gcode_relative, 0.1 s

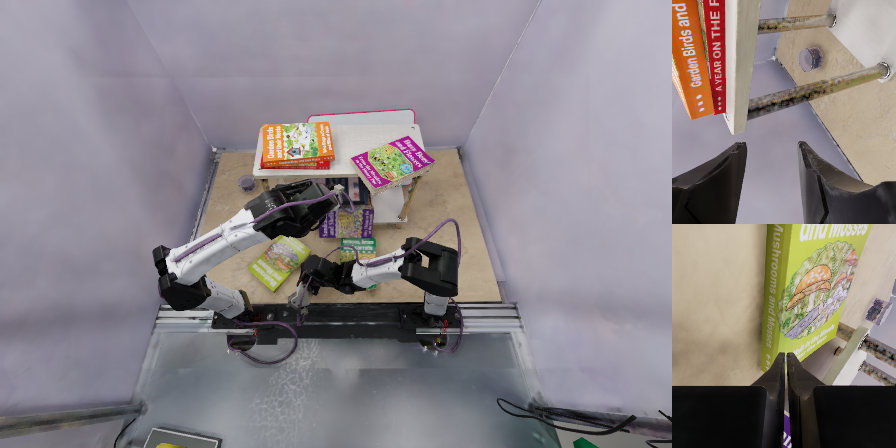R 159 117 60, 26 70 -66, 30 59 74, 0. L 259 141 348, 86 14 -50, -46 -22 -86, 40. Camera -176 -3 952, 49 1 -87, 0 -100 -1

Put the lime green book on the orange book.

T1 G91 G1 X-4.0 Y4.6 Z-2.8 A0.3 B-0.1 C0.6 S0.0
T2 G91 G1 X-2.4 Y5.3 Z-6.5 A-1.1 B0.5 C1.6 S41.5
